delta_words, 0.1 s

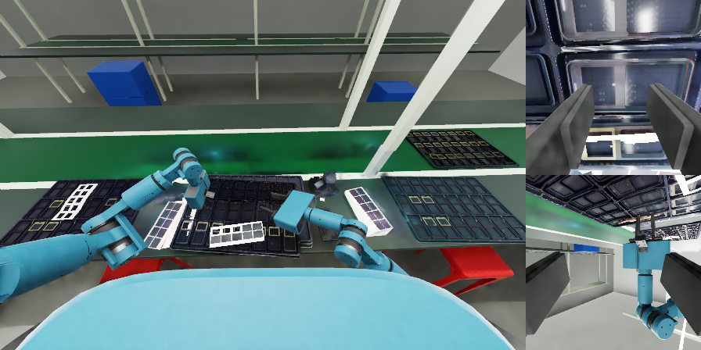R 26 569 368, -77 38 52, -57 0 -83, 67. L -263 703 446, 2 100 0, -7 0 -100, 38. Base. Head 0 48. Camera 770, 0 75 66, 100 0 0

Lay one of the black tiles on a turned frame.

R right 2 up 1 tipaway 0 open 1 L up 2 open 1 B500500500 E500499
